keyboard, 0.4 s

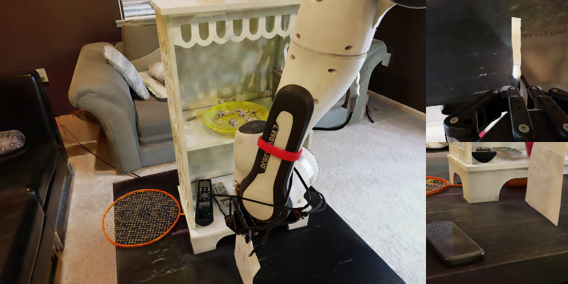R 73 618 543, -1 100 5, -99 0 -15, 9. Camera 798, -2 51 86, 100 4 0

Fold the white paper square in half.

> x9
